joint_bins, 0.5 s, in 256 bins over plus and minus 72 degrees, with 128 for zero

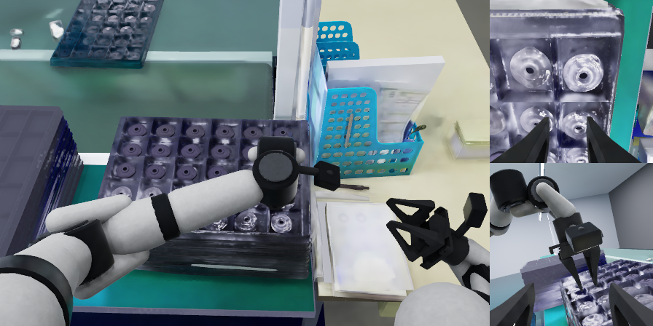R joints -9 63 -40 -81 95 -36 -94, 404 -244 273, 27 87 41, 96 -19 -22, 54. L joints -41 10 -61 -98 -55 65 -92, 464 -44 222, 9 -3 -100, -99 3 -10, 27. Camera -46 -13 949, 63 3 -77, 4 -100 -1

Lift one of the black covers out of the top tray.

128 128 128 129 128 129 128 155 129 125 123 135 138 130 141 77
